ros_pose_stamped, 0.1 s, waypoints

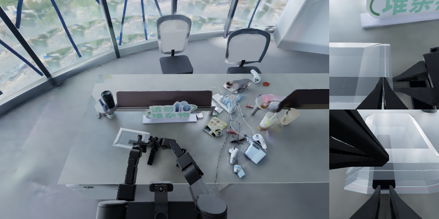R 519 122 30, 19 85 -49, 97 -22 0, 13. L 516 150 80, 80 -20 -57, -21 -98 4, 1. Camera -52 -12 1211, 62 0 -79, -1 -100 0
right_pose: {position: {x: 0.5188, y: 0.1220, z: 0.0302}, orientation: {x: -0.675, y: -0.537, z: -0.395, w: 0.317}}
right_gripper: {position: 0.0134}
left_pose: {position: {x: 0.5159, y: 0.1496, z: 0.0796}, orientation: {x: 0.882, y: -0.086, z: 0.458, w: 0.070}}
left_gripper: {position: 0.0009}

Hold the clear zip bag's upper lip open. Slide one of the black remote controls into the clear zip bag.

right_pose: {position: {x: 0.5235, y: 0.1543, z: 0.0304}, orientation: {x: -0.672, y: -0.542, z: -0.392, w: 0.318}}
right_gripper: {position: 0.0138}
left_pose: {position: {x: 0.5158, y: 0.1473, z: 0.0795}, orientation: {x: 0.882, y: -0.086, z: 0.458, w: 0.065}}
left_gripper: {position: 0.0000}
